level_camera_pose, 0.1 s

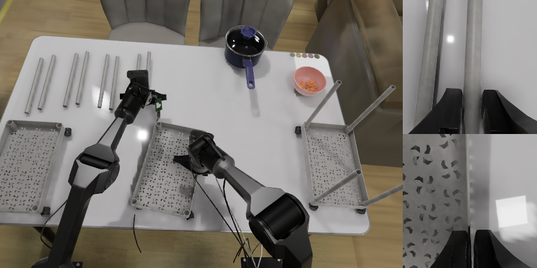R 58 860 341, 2 99 11, 98 0 -19, 2. L -135 893 632, -2 83 56, 100 0 3, 13. Camera 919, 7 88 48, 100 -8 0
R514715335502599511598500481002 L466723408498583556600500503013

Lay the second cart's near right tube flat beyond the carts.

R515716334504600509598498481000 L467726407498584554600500503000
